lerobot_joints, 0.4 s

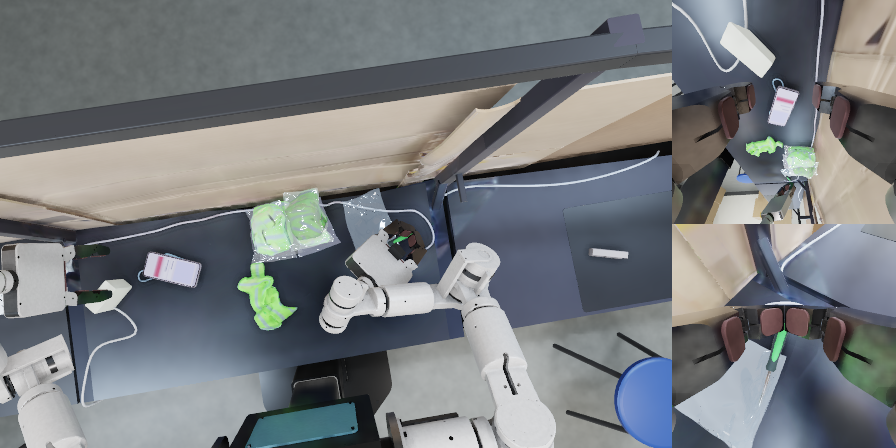R joints -45 87 22 -104 -2 141 108, 443 -361 46, 40 -61 -69, -85 -53 -2, 5. L joints -137 -57 103 -106 -69 133 -126, 466 493 184, -1 -21 -98, 99 -12 2, 102. Camera 398 -116 1446, 7 -2 -100, -17 -99 0
{"right_j1.pos": -45.2, "right_j2.pos": 87.5, "right_j3.pos": 21.7, "right_j4.pos": -104.0, "right_j5.pos": -2.2, "right_j6.pos": 141.2, "right_j7.pos": 107.6, "right_grip.pos": 4, "left_j1.pos": -137.5, "left_j2.pos": -57.0, "left_j3.pos": 103.0, "left_j4.pos": -105.7, "left_j5.pos": -68.8, "left_j6.pos": 132.9, "left_j7.pos": -126.1, "left_grip.pos": 100}

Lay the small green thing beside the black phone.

{"right_j1.pos": -44.5, "right_j2.pos": 87.2, "right_j3.pos": 19.7, "right_j4.pos": -105.7, "right_j5.pos": -0.6, "right_j6.pos": 141.8, "right_j7.pos": 108.8, "right_grip.pos": 10, "left_j1.pos": -137.5, "left_j2.pos": -57.0, "left_j3.pos": 103.0, "left_j4.pos": -105.7, "left_j5.pos": -68.8, "left_j6.pos": 132.9, "left_j7.pos": -126.1, "left_grip.pos": 99}
